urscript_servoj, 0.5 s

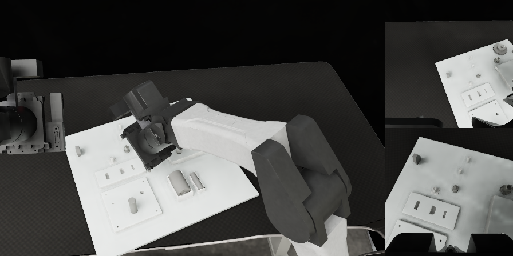R joints 39 119 95 -29 0 0, 393 68 69, 46 38 -80, 64 -77 0, 10. L joints 1 73 71 -41 1 1, 341 255 213, 74 0 -68, -1 -100 0, 74. Camera -114 1 711, 69 -4 -72, -6 -100 0
servoj([0.6812, 2.0742, 1.6504, -0.5102, -0.0063, -0.0076]) # right
rq_move(222) # right
servoj([0.0159, 1.2783, 1.2449, -0.7088, 0.0099, 0.0185]) # left
rq_move(0) # left

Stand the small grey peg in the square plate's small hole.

servoj([0.7538, 2.0177, 1.5699, -0.4757, -0.0053, -0.0033]) # right
rq_move(255) # right
